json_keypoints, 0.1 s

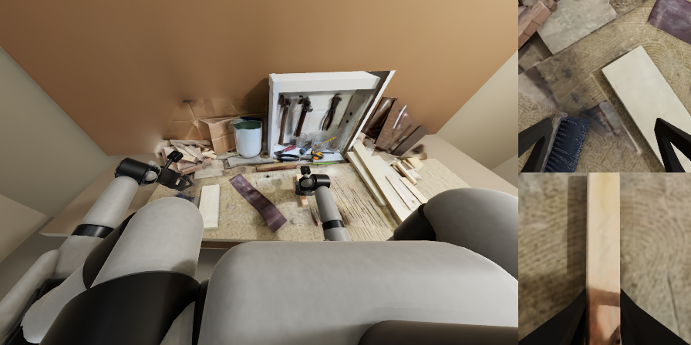R 532 -161 20, 50 -3 -87, -2 -100 2, 26. L 487 409 156, 49 -22 -84, -42 -91 -1, 89. Base. Camera 63 63 646, 70 0 -72, 0 -100 -1
{"right": {"points": [472.6, -157.9, 124.4, 533.0, -138.2, 20.1, 532.0, -184.0, 20.9]}, "left": {"points": [427.6, 435.0, 257.3, 463.9, 359.0, 155.9, 509.2, 458.3, 156.5]}, "base": [0.0, 0.0, 0.000]}

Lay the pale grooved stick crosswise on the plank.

{"right": {"points": [471.8, -155.9, 121.6, 532.6, -117.7, 17.1, 530.5, -199.5, 18.0]}, "left": {"points": [427.5, 435.1, 257.2, 464.0, 359.3, 155.8, 509.2, 458.5, 156.4]}, "base": [-0.2, 0.0, 0.000]}
